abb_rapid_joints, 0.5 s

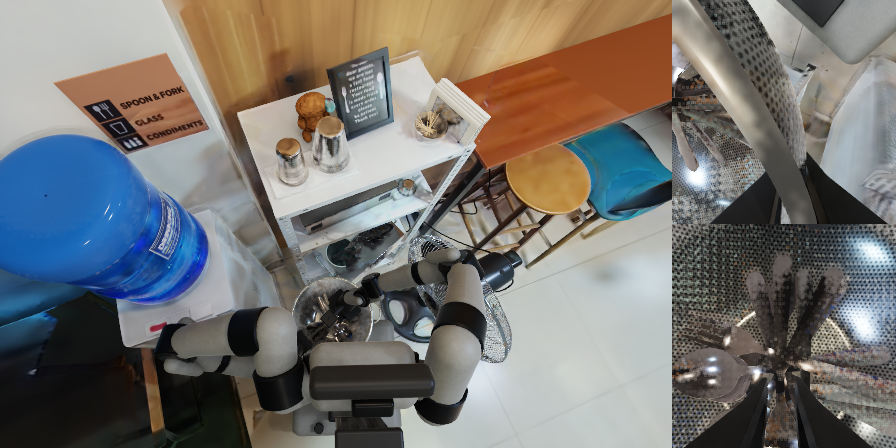R joints -53 18 -113 -88 8 5 -26, 162 44 -534, -36 39 -85, 73 68 0, 17. L joints -26 64 -117 -112 -70 46 -13, 95 156 -545, 35 -21 -91, -53 76 -38, 11. Camera 36 56 680, 36 -2 -93, -3 -100 1
T_ROB_R: MoveAbsJ [-53.2,18.3,-113.0,-88.4,7.9,5.2,-26.2], vmax, fine, tool0;
T_ROB_R: g_MoveTo 17.1;
T_ROB_L: MoveAbsJ [-26.3,63.8,-117.2,-112.3,-69.8,46.0,-12.6], vmax, fine, tool0;
T_ROB_L: g_MoveTo 11.4;

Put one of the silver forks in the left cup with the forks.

T_ROB_R: MoveAbsJ [-51.4,17.6,-112.6,-87.0,7.3,5.7,-26.5], vmax, fine, tool0;
T_ROB_R: g_MoveTo 18.7;
T_ROB_L: g_MoveTo 0.0;
